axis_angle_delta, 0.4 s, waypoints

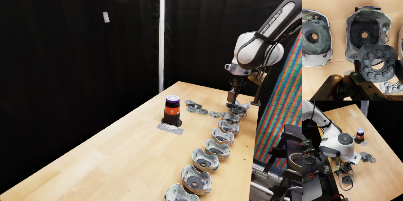R 452 -154 67, -2 1 -100, 3 100 1, 53. Camera 338 646 442, 57 -68 -46, -77 -64 0

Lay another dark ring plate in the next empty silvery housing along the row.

position: -3.3 -1.1 -1.8; rotation: -0.03 -0.11 0.99 9.0; gripper: 4.0
